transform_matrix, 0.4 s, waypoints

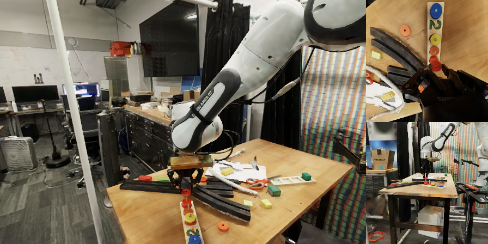R 559 29 81, -2 -1 -100, 62 79 -1, 36. Camera 130 459 508, 69 -68 -24, -70 -71 -2
matrix: -0.786 0.617 -0.015 0.559 0.618 0.787 -0.006 0.029 0.008 -0.014 -1.000 0.081; gripper: 0.036

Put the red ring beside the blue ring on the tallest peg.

matrix: -0.786 0.618 -0.006 0.557 0.618 0.786 -0.006 0.029 0.001 -0.008 -1.000 0.079; gripper: 0.000
